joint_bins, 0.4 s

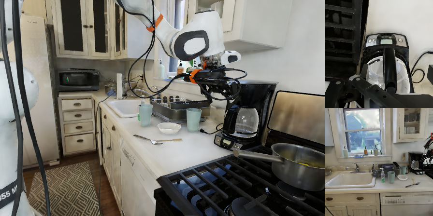R joints 16 17 -47 -115 28 150 -25, 606 -330 214, 38 -16 -91, 38 92 0, 88. Camera -89 -449 344, 85 47 -22, 49 -87 4

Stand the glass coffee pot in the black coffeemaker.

done
